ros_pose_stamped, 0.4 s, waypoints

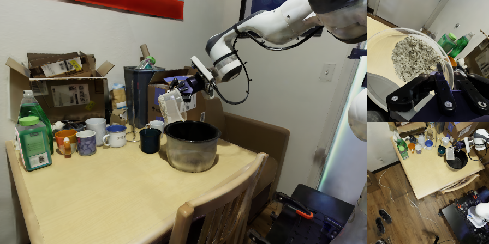R 693 -66 280, 35 86 -37, 83 -11 54, 7. Camera 112 493 456, 62 -72 -33, -74 -67 6
pose: {position: {x: 0.6926, y: -0.0664, z: 0.2797}, orientation: {x: -0.512, y: -0.649, z: -0.541, w: 0.156}}
gripper: {position: 0.0074}

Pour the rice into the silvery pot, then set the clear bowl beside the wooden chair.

pose: {position: {x: 0.6540, y: -0.1071, z: 0.2902}, orientation: {x: -0.387, y: -0.622, z: -0.674, w: 0.093}}
gripper: {position: 0.0000}
